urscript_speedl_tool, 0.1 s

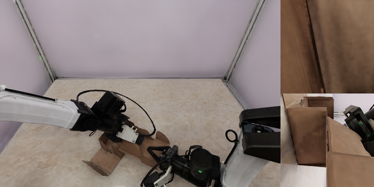R 37 501 279, -80 17 58, -15 -99 8, 1. L -48 518 376, 48 79 37, -44 58 -68, 0. Camera 580, 0 65 76, 100 0 0

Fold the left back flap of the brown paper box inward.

speedl(in_tool([0.003, -0.001, 0.003, 0.00, 0.00, 0.00]), a=5) # right
rq_move(255) # right
speedl(in_tool([0.005, 0.023, -0.023, -0.17, 0.08, -0.04]), a=5) # left
rq_move(255) # left
